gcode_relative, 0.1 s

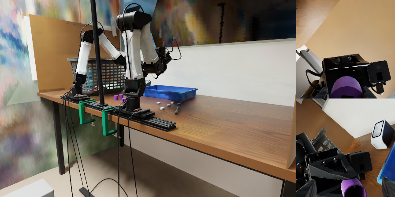R 341 -89 233, 63 78 4, 53 -38 -75, 54. L 352 -20 203, 5 -99 -16, 63 -10 77, 26. Camera -519 -792 242, 74 64 -20, 66 -75 0

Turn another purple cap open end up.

T1 G91 G1 X-0.3 Y1.1 Z0.7 A1.2 B-0.2 C-0.1 S54.2
T2 G91 G1 X0.3 Y0.8 Z0.4 A0.0 B0.0 C0.0 S20.3
